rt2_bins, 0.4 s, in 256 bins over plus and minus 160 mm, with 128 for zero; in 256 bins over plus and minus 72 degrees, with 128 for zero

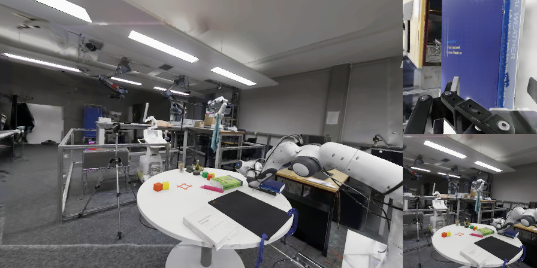R 711 -363 84, -13 -84 -53, -11 54 -83, 88. Camera 149 872 548, 74 -67 -7, -67 -74 8

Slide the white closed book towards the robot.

0 128 128 129 128 128 128 0
